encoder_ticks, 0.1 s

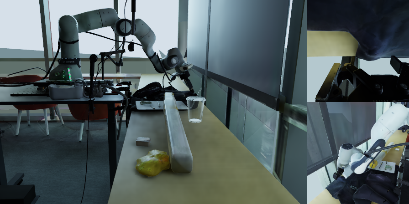R joints 17 76 1 -61 -28 161 41, 796 249 42, 44 -1 -90, 0 100 -1, 80. Camera 512 -1566 365, 0 98 -22, 100 0 0
2238,2915,2059,1353,1725,3878,2519,80

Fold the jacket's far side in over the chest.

2225,2986,2080,1458,1734,3855,2480,80
